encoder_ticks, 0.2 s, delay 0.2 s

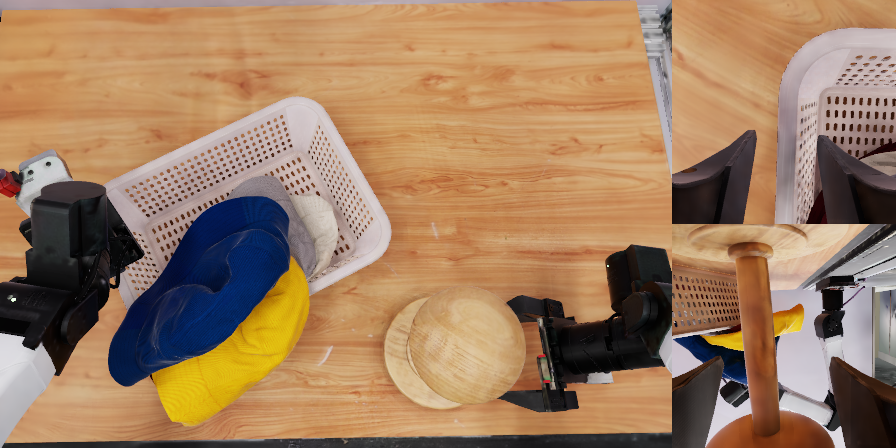R joints -8 83 42 -63 -46 73, 181 -185 116, -7 74 -67, -100 -5 5, 81. L joints -10 80 50 -23 -26 -29, 338 306 115, 61 34 -72, 47 -88 -1, 46. Camera 149 1 823, 28 0 -96, -2 -100 0
1952,2996,2525,1327,1525,2884,81,1932,2958,2616,1787,1750,1722,46

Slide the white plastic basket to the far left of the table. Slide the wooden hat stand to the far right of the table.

2083,2955,2473,1530,1510,3114,80,1948,2993,2574,1881,1768,1749,47
